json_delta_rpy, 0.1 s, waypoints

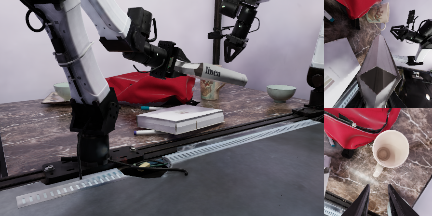R 280 -233 173, 33 14 -93, 51 -86 5, 39. L 138 77 172, 8 -94 -33, 0 -33 94, 36. Camera -552 563 269, 83 -49 -25, -51 -86 -1

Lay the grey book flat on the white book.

{"right": {"position": {"x": 42.1, "y": 42.0, "z": 22.3}, "rotation": {"roll": 5.1, "pitch": -10.0, "yaw": -3.9}, "grip": 0.43}, "left": {"position": {"x": -15.6, "y": 53.2, "z": -9.5}, "rotation": {"roll": 2.1, "pitch": 1.3, "yaw": -1.1}, "grip": 0.35}}
